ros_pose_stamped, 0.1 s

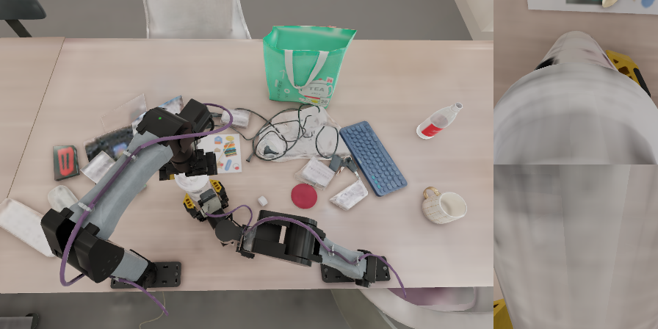R 244 155 52, 85 52 1, 52 -85 1, 75. L 254 159 177, -1 0 -100, 9 -100 0, 90. Camera 4 21 850, 37 -2 -93, -3 -100 1
right_pose: {position: {x: 0.2441, y: 0.1547, z: 0.0518}, orientation: {x: -0.676, y: -0.193, z: -0.685, w: 0.189}}
right_gripper: {position: 0.0754}
left_pose: {position: {x: 0.2537, y: 0.1595, z: 0.1767}, orientation: {x: -0.999, y: -0.046, z: 0.003, w: 0.002}}
left_gripper: {position: 0.0898}

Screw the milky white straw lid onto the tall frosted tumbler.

right_pose: {position: {x: 0.2431, y: 0.1548, z: 0.0479}, orientation: {x: -0.684, y: -0.199, z: -0.677, w: 0.186}}
right_gripper: {position: 0.0930}
left_pose: {position: {x: 0.2515, y: 0.1625, z: 0.1793}, orientation: {x: -1.000, y: -0.017, z: 0.000, w: 0.009}}
left_gripper: {position: 0.0930}
